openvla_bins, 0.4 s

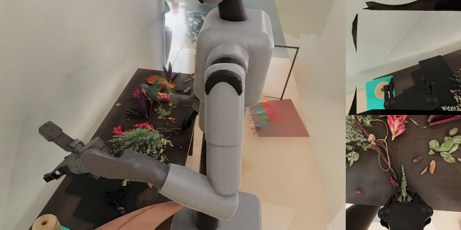R 49 62 1258, -45 68 59, 8 -62 78, 14. L -354 161 789, -70 23 68, 48 -55 68, 72. Camera 848, 0 -78 -62

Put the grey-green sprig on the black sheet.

128 115 118 128 128 128 31 128 128 128 128 128 128 255
